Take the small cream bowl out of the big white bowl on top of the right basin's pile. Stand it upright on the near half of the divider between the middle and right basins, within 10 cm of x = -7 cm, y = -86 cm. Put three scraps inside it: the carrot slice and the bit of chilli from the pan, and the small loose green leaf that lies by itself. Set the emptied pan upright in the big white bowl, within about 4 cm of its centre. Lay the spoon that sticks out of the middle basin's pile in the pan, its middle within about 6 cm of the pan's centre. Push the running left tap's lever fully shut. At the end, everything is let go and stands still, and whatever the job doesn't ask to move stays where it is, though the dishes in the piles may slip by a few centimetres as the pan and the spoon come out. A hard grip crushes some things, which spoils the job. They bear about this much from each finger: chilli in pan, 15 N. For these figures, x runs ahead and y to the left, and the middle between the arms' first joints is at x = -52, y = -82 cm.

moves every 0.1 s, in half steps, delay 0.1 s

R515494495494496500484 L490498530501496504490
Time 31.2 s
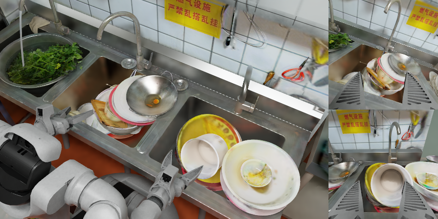C552 R527762395547534581586501450119e426722266 L416768461548539579587470462119e345722314

R530488489489492497484 L481498560504492507490
R550482485484488496460 L474490594507488508474e495596579
R563484479480486496468 L469490610507484510480e492608605
R580484474477484494469 L472486621508486512470
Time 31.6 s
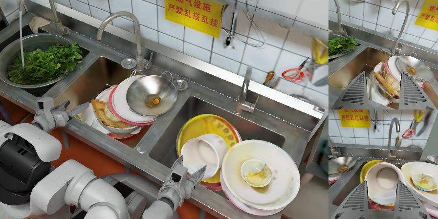C552 R533762392544541580589495454085e432731268 L410769471541540582591475467097e346733321

R593488470475482493489 L470486628508486512482
R607494466472480492479e720538494 L472482634510484512470
R612498462470478492487e707478466 L468482635510482512481e522570640
R609508467469478493479 L462484635508482514469e517552639
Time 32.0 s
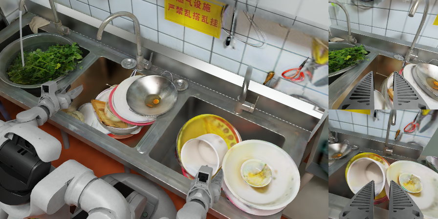C552 R555761382535556575593483469041e471747271 L402767499526539588597486478049e351754348

R600516478467478493487 L465484632508484514481
R588522500464476492494 L461486633508484514474
R579526518461474489500 L459490634508484512485
R558538539464474490500 L459494634505486509487
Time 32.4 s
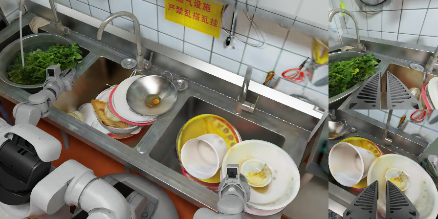C552 R574765379528571565596474488023e503734268 L394766524512537592599496489007e354762373

R546546549466476491500 L460494636506486506500
R536550543473482494500 L460496636505488503500
R531550534481488493500e557454537 L461502633502490501500
R521546521490494495500 L459500634502492501500
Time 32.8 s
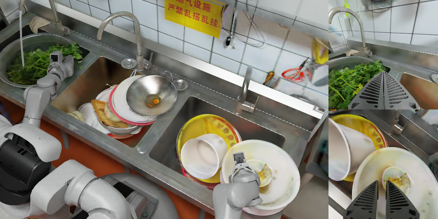C552 R581774386522582553595471506023e522722274 L388768546503535594600500497000e357762392

R505550509495496497500 L462500635502492501500
R499532502 L460502636502492501500
R499508502 L461502633502492499500
R500500500 L464502628502494499500
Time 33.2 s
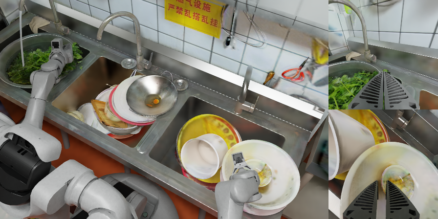C552 R584782388523584550594468510023e524720276 L379772575498535594600500503000e360754415

L469502624502494499500
L473504611
L478502601
L481502581
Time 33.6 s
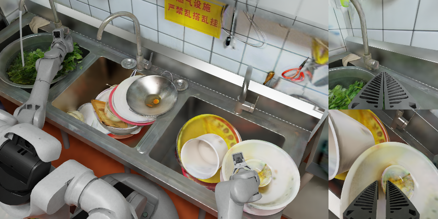C552 R584783388523584550594468510023e524720276 L374775598495536593600500505000e363742433

L485498567
L493494538
L496488516
L499494502
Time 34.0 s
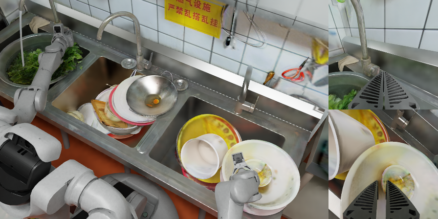C552 R584783388523584550594468510023e524720276 L372776608495535594600499506000e365730444

hold
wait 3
R502504501 L494498502501498502504
R503508503 L490498503
R501514504 L489500503
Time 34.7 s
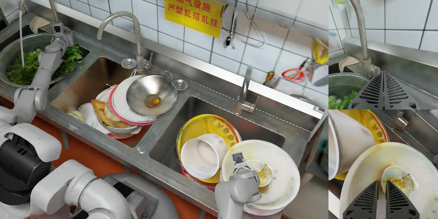C552 R584782389523583550594468510023e524720276 L372776608494535594600500506000e366729444

R501512504 L489498503
R500510506 L489498505
R500512506 L489498505
R498512507 L489496505
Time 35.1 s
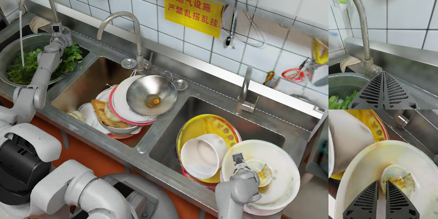C552 R585785389524584550594468510023e524720277 L370776609494535594600500507000e365728445

R498510507 L489496505
R497508505 L491498505
R499508504 L492498502
R497510505 L490498503
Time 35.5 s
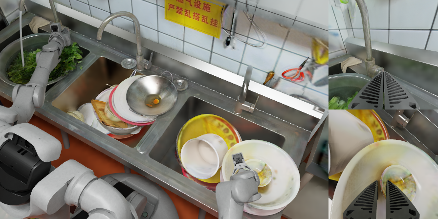C552 R585786390524583550594467510023e525721277 L368776609494535594600500507000e364726446

R498510507 L489498503
R497508505e500514508 L491498505
R497506505e498514509 L491498505
R499504504 L489498503
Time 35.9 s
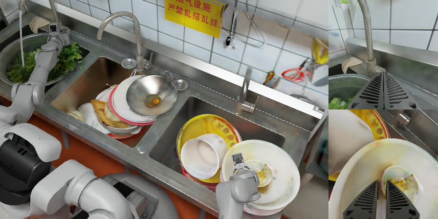C552 R585788391523584550594468510023e525721278 L366776610494534594600500507000e364725446

R501506502 L487498504
R500508500 L490498503
R500506500499500502494 L490498503
R499504498499500502494 L489498503
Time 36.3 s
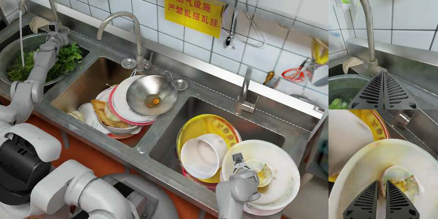C552 R585788391523583550594468510023e525722279 L364776611494534594600500507000e363723447

R496502499501500502489 L487498504
R494502500501500502491 L489498503
R494502502500500500494 L488498502
R496502501500500500495 L490498501
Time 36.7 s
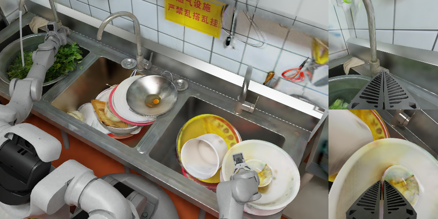C552 R586788391523583550594468510006e525722279 L362776611494535594600500506000e363720448

R498502499498500501495 L490498501
R497504497 L490498501
R497504497499500502504e497512503 L488498502
R497504497e495514504 L488496502
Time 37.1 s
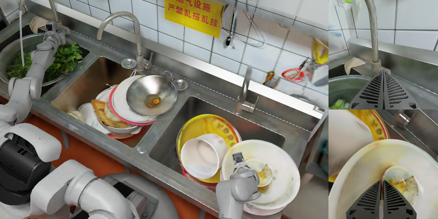C552 R586788392523584550594468510005e525722279 L361776611494535594600500506000e362720449

R500500500500500500500 L500500500
L500500500
hold
hold
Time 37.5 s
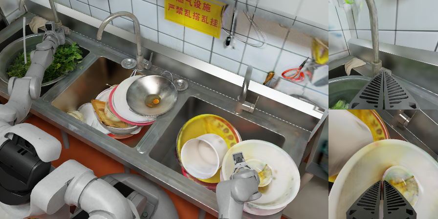C552 R586788392523584550594468510005e525724280 L360775611494534594600500506000e362719449

hold
L496502499
L496500499
L494496500
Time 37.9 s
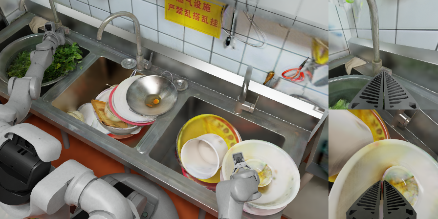C552 R586788392523584550594468511005e525724280 L360776611494535594600501507000e362719449

L494498500
L491504498
L491502498
L492498500
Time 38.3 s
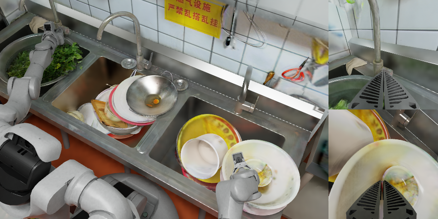C552 R586788392523584550594468511005e525724280 L359775611494534594600501507000e362719449

L492498500
L489500499
L500500500
hold
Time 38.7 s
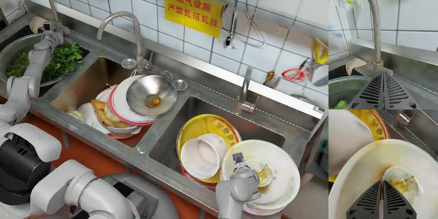C552 R586788392523584550594468511005e525724280 L359775611494534594600500506000e361718449

hold
hold
hold
R500476500 L509496487
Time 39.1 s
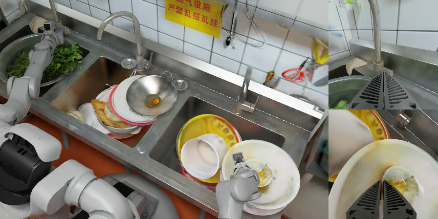C552 R586788392523584550594468511005e525724280 L359775611494534594600500506000e361720448

R500450500500498500500 L519494473
R502422506502494499500 L535508452498502501514
R502410506501494498500 L543512441498502499506
R494408521505494494500 L548512425499502498507
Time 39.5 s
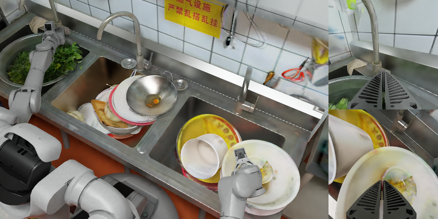C552 R585778392521584550594469512005e527721280 L362772606493533594600501507005e360732440

R482412537510492493500 L551512413
R463420564519488492500 L557516397498500501513
R452426582525488492500 L559512390500500500510
R440434598528486489500 L561516383499500498516
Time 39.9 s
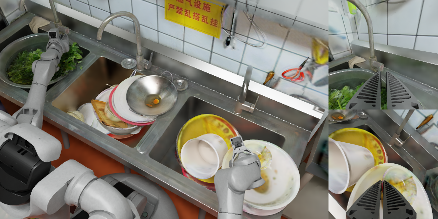C552 R581764398521580556593466515005e529719282 L370770592492532594600501508013e360746428

R432440606530486489500 L558518382499498498512
R421450604527482492500 L561526385499500498515
R414456595523482493500 L560532388499500498510
R402470582517480493500 L551544399500498500506
